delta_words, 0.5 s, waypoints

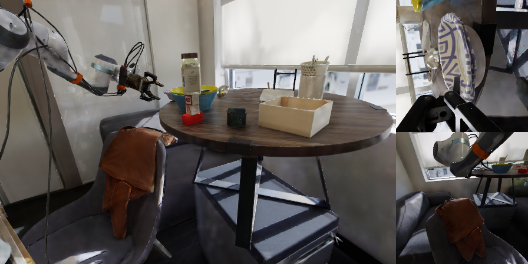R -193 154 958, 89 37 -26, -35 93 12, 66. Camera 186, -2 36 93, 100 5 0

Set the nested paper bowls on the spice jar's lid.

R right 5 up 2 tipnear 3 cw 1 tipright 6
